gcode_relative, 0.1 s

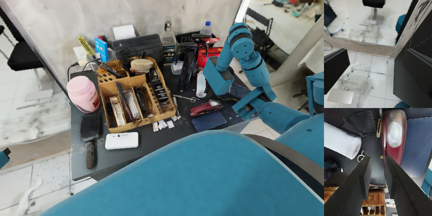R 361 -474 104, 5 3 -100, -97 23 -5, 18. L 544 420 43, 77 -1 -64, -1 -100 1, 72. Base. Head -30 54. Camera 53 -31 650, 50 -31 -81, -50 -87 2

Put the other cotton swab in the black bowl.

T1 G91 G1 X17.6 Y-1.1 Z0.0 A1.1 B-1.6 C-1.7 S16.7
